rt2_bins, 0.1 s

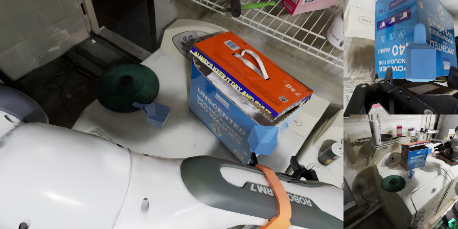R 535 -344 229, 71 55 -44, -61 79 0, 88. Camera 195 -335 801, 39 36 -85, 68 -73 0

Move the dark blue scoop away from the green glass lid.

0 126 127 129 128 128 128 1
